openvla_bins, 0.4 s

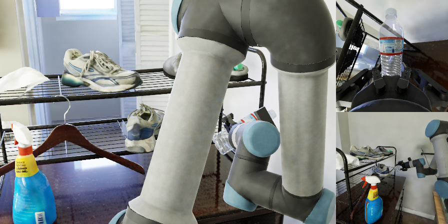R 189 72 1061, -4 6 100, 49 87 -3, 59. Camera 588, 0 -95 -32

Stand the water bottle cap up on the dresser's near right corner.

142 138 132 139 148 90 56
